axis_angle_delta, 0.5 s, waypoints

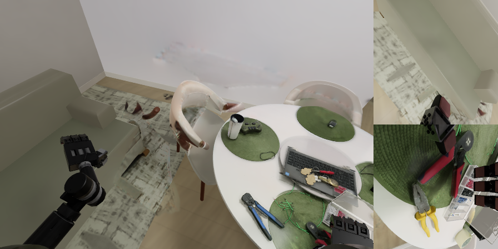R 275 -588 50, 78 23 -59, 25 -97 -4, 87, tips -31 89 162, 3 179 202, 0 205 179, 0 224 149. L 607 485 139, 74 -19 -64, -19 -98 8, 122, tips -34 -91 164, 69 -223 214, 66 -250 188, 62 -267 155. Base. Camera 109 0 899, 71 0 -71, 0 -100 1

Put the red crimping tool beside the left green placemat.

right position: -0.2 0.0 -1.2; rotation: 0.08 0.66 -0.74 0.7; gripper: 8.6; thumb: 0.0 0.0 0.0; index: 0.0 0.0 0.0; middle: 0.1 0.0 0.0
left position: 0.0 0.0 0.0; rotation: -0.12 -0.45 -0.88 0.1; thumb: 0.0 0.0 0.0; index: 0.0 0.0 0.0; middle: 0.0 0.0 0.0; ring: -0.1 0.0 0.0
base: 0.0 0.0 0.0
